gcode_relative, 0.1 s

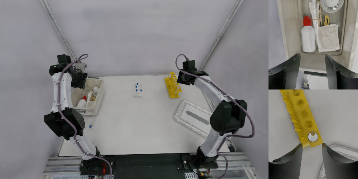R 492 -287 188, 69 -24 -68, -33 -95 0, 33. L 417 438 251, 54 8 -84, -14 -97 -18, 44. Camera -76 73 802, 63 0 -77, -2 -100 -2

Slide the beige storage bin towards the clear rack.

T1 G91 G1 X0.0 Y0.0 Z0.0 A0.0 B0.0 C0.0 S34.0
T2 G91 G1 X2.7 Y-11.3 Z-3.9 A-0.4 B0.7 C-0.1 S43.9
